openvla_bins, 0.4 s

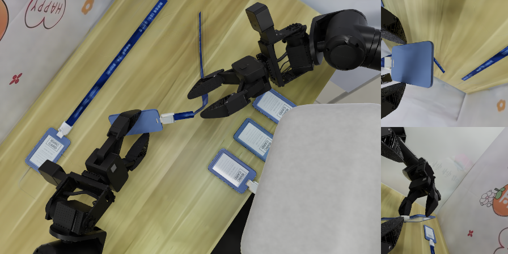R 2 -39 815, -88 47 -4, -27 -43 86, 92. L -105 -9 889, 46 -70 55, -16 -67 -72, 68. Camera 1020, 0 -15 -99

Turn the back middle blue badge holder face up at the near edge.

108 140 93 92 97 100 255 149 136 108 170 107 163 158
